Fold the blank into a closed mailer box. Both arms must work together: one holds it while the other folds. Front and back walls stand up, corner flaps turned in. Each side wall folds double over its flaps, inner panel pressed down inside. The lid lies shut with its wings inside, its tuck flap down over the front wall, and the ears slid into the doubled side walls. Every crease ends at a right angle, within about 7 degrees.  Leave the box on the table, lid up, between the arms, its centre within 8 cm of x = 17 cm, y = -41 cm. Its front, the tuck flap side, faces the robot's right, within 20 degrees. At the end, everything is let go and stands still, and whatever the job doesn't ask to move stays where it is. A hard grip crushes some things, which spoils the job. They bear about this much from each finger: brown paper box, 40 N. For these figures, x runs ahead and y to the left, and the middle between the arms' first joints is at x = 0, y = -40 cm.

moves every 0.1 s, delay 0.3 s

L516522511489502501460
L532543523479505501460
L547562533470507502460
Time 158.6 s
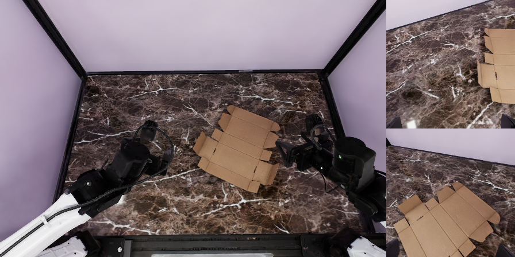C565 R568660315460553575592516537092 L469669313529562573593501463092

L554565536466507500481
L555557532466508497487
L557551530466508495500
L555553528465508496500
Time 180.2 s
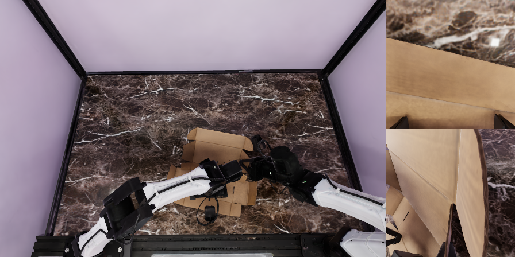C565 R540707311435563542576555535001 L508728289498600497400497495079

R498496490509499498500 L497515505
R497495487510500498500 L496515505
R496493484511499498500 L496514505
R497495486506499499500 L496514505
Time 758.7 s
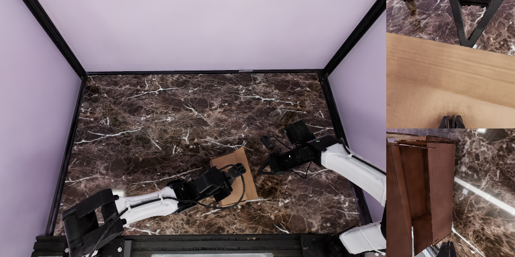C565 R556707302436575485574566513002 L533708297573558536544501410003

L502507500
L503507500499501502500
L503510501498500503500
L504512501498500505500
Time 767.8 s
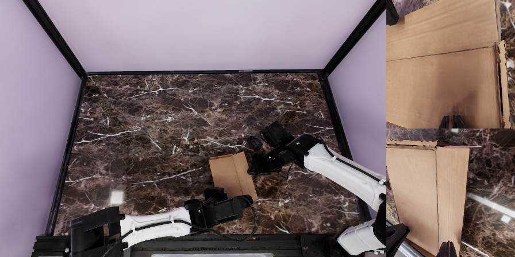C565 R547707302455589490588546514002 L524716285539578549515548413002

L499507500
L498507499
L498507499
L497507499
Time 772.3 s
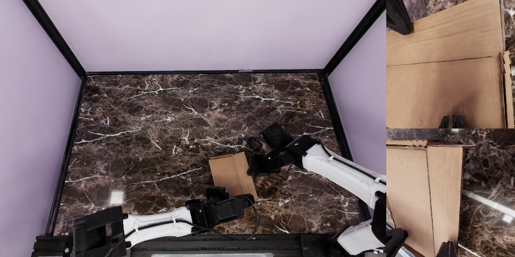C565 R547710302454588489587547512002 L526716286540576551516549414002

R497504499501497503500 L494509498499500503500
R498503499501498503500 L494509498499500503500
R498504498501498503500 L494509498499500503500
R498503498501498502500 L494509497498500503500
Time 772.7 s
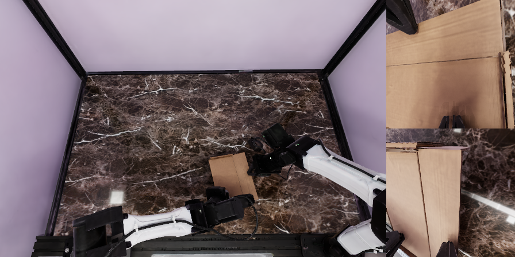C565 R547711302452587489586549511002 L526716286540576551516549414002

R499503498 L494509497498501503500
L494510498498500503500
L494509498499500503500
L494509497499500503500
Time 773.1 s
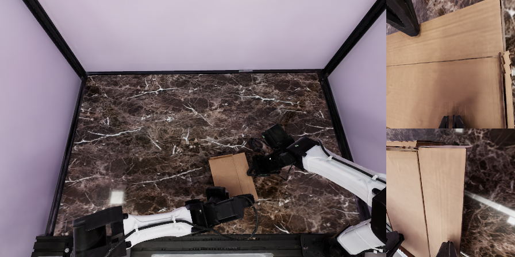C565 R547712302451586489586550512002 L526716286540576551516549414002

L494509497499500503500
L494509498499500503500
L494510498499500503500
L495506498498500503500
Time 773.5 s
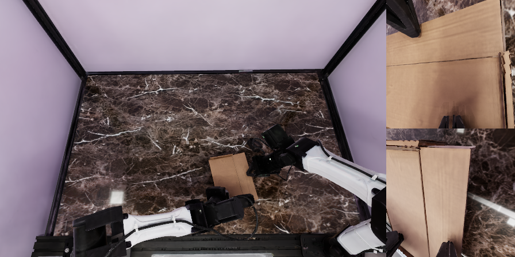C565 R547712302450586489585551513002 L526716286540576551516549414002

L497503498498500503500
L497498499498500503500
L498493499499500503500
L493491498499500503500
L489489496
L481489495
L475488494
L470490494
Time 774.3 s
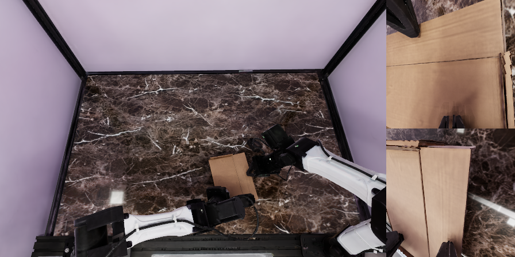C565 R547712302450586489585551513002 L526716286539577551516549414002

L470491494
L478494495
L485497496
L490498498
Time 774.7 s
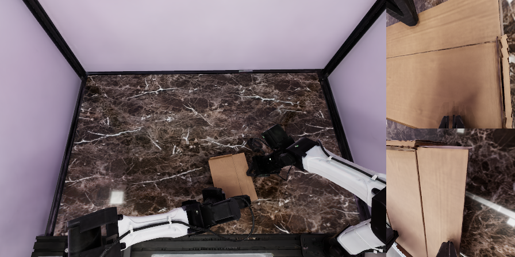C565 R547712302450586489585551513002 L520715284538578550515549414002

L492499498
L491500498
L490500498
L489500497
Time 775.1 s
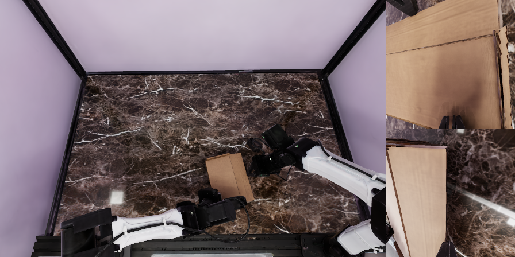C565 R547712302450586489585551513002 L519715284539577551515549414002

L489500497
L489500497
L489500497
L492499498
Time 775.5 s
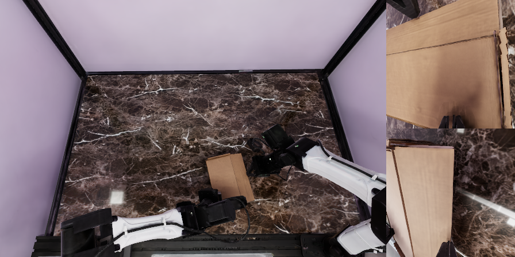C565 R547712302450586489585551513002 L519715284540576551516549414002

L495498499
L499498500
L501497500
L502497500
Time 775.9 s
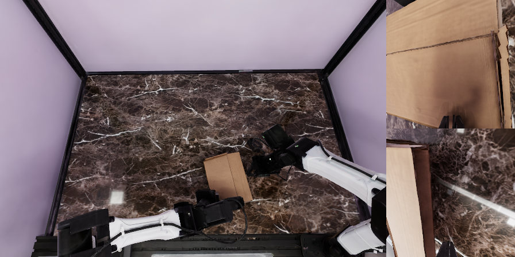C565 R547712302450586489585551513002 L516716283537578550514549414002

L502497501
L502497501
L502497501
L502497501
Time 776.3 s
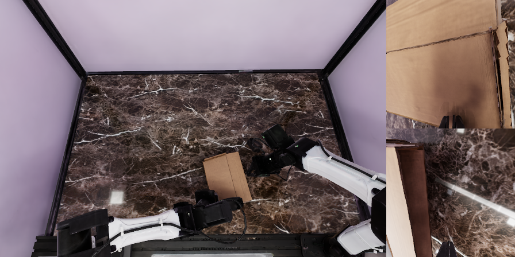C565 R547712302450586489585551513002 L516716283537578550514549414002

L502497501
L502497500
L502497500
L502497500
L502497501
L503497501
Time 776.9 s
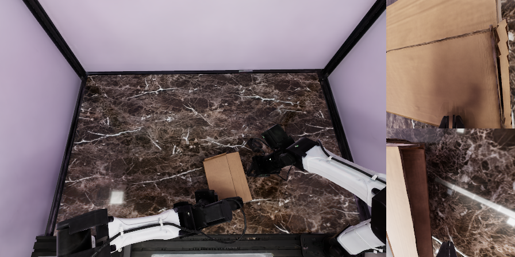C565 R547712302450586489585551513002 L516716283537578550514548414002

R507499502 L503497501
R514499503500500501500 L503497501
R520498504 L503497501
R523497503 L502497501
R514494501501497503500 L503498501
R505493498502496503500 L504499501
R499493497502495503500 L506500501
R497493497502496503500 L507501501
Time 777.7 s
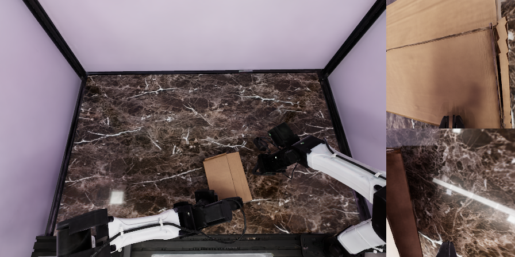C565 R554714304451587489586549509002 L516716283537578550514548414002

R497493498502497503500 L509502502
R497493498502497503500 L510503502
R497494498501497503500 L512503502
R498496498501498502500 L513504502
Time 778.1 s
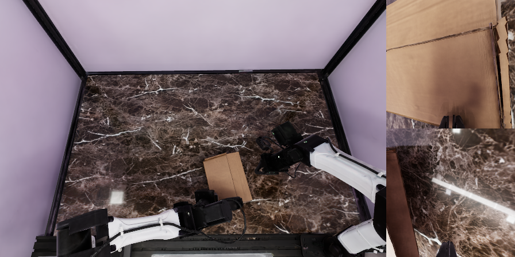C565 R555714304451587489586550510002 L516716283537578550514548414002

R499499499 L513505502
L512506502
L511507502
L511508502
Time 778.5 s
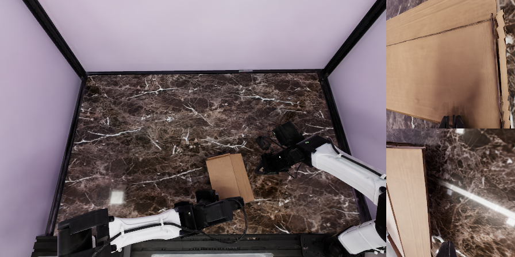C565 R554712303449586489585552513002 L517716283538578549514548413002

L509508502
L508509502
L506509502
L506509501
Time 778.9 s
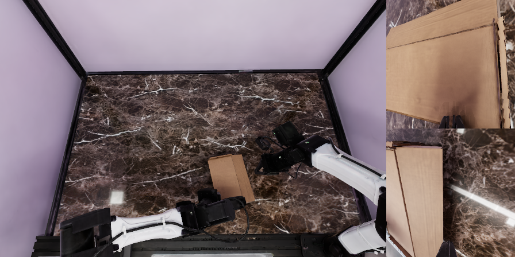C565 R554712303449585489584552513002 L519715284539578549515548413002

L506509501
L505509501
L504509501
L501509501
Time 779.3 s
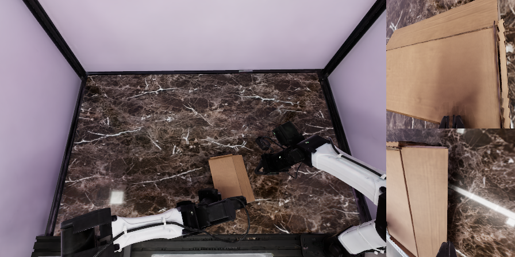C565 R554712303449585489584552513002 L519715284539578550515548413002

L498509500
L494509499499500503500
L493509498499500504500
L493508498499500504500
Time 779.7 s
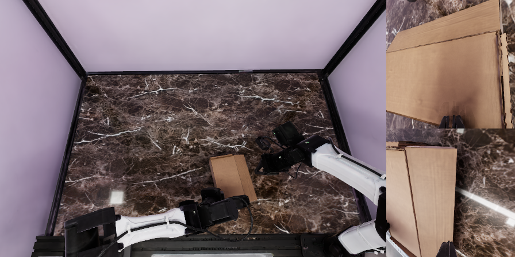C565 R554712303449585489584552513002 L522715285541576550516548414002

L493508498499500504500
R491506499499500502500 L493508498499500504500
R482512497499500504500 L493508499499500504500
R480516497499500505500 L493508498499500504500
R481519498498500505500 L493508499499500504500
R485519501498501505500 L493508498499500504500
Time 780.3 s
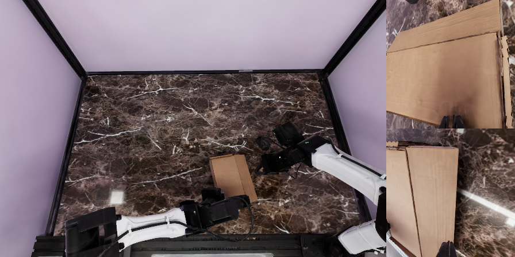C565 R554712303449585489584552514002 L522715285541576550516548414002

R488518503498502505500 L493508499499500504500
R489515502498501505500 L493508498499500504500
R489512501498501506500 L493508498499500504500
R490511501498500506500 L493508498499500504500
